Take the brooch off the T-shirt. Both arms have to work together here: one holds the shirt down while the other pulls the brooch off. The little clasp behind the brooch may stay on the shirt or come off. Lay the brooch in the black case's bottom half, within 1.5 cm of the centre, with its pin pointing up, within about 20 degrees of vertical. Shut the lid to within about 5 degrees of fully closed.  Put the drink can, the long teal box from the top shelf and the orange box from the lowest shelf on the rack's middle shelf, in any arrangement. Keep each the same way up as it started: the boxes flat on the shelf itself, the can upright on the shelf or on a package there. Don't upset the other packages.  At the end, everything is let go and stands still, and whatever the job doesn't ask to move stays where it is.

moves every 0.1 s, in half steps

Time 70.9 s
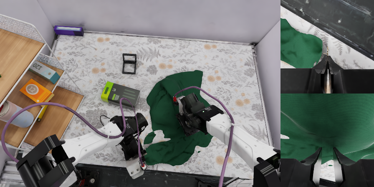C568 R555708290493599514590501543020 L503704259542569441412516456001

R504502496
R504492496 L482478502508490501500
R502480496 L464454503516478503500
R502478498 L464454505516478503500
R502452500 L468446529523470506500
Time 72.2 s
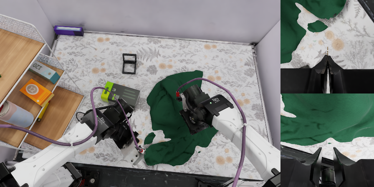C568 R556692287498600507590499543020 L493687278552583478432525431001

R489438517515500509500 L506466608525470510500
R489450517515500509500 L504466608525470508500
R486452521517500511500 L504468612527470508500
R484452525519500510500 L504468616529470507500
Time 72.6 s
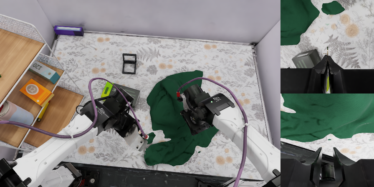C568 R557690286499600504590499543020 L492683292549587494441528424001

R482452528521500512500 L508470616529470506500
R484456525519500510500 L511470622531470505500
R489470517513500509500 L511472626533468505500
R493488509506500503500 L511474624532470503500
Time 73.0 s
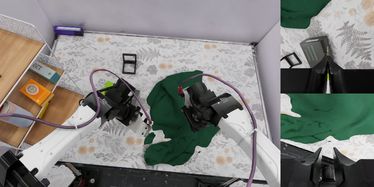C568 R555683290494599513590499543020 L492681305545589508450532419001

R496504502 L511476628534468503500
R496508500 L510478632536466503500
R498508502 L511478626536468503500
R500506502 L511482629538468503500
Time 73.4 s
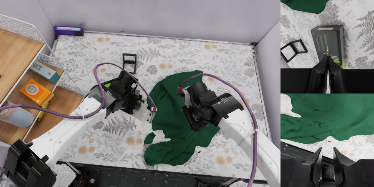C568 R555683290494599514590499543020 L491681318538589523460538417001

R500506502 L510486634538466503500
R498506502 L511484628538468501500
R498506500 L510490632538468501500
R500506500 L510492634540466500500
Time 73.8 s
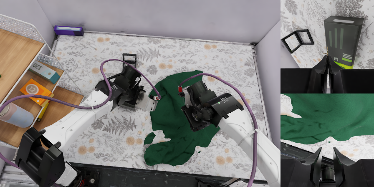C568 R555683290494599514590499543020 L490684329531588535468544416001

R500506500 L509490628540468500500
R502506498 L510492632542466500500
R500506498 L508490634542466500500
R500504498 L509486630542468500500
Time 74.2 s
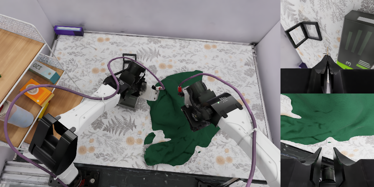C568 R555684290494599514590499543020 L489688341522585547477551417001

L508490632542466500500
L507492624540468500500
L506492618540468500500
L507486598534476499500
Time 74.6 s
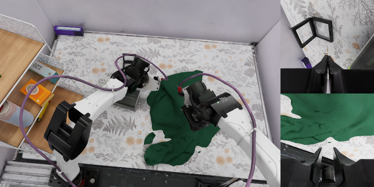C568 R555684290494599514590499543020 L489694355512580558486560421001

L507488582532480497500
L508488572528484496500
L510490567528486496500
L511490561526488496500
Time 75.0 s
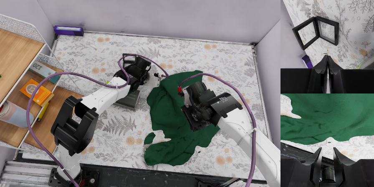C568 R555684290494599514590499543020 L489697360508577563489563423001

L511490557524488496500
L511486555522490496500
L511486553522490496500
L511486551522490496500
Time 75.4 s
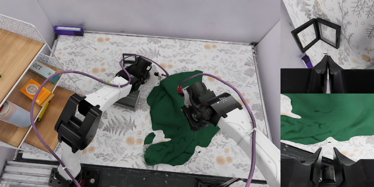C568 R555684290494599513590499543020 L489699362506576564490565424001

L511488551522490496500
L510488549522490496500
L510482547520492494500
L510478543520492494500
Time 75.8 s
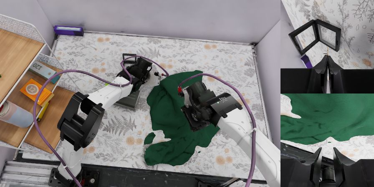C568 R555684290494599513591499542020 L489701364505576565491565425001

L510474541520494494500
L512472541520494494500
L511474539520494494500
L511474537518494496500
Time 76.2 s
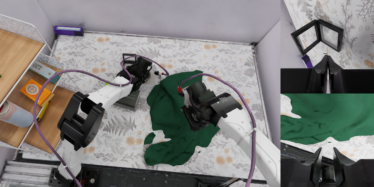C568 R555684290494599513591499542020 L490700365505574567492567426001

L509478533516494497500
L506484524512496497500
L503492512508498497500
L500498504
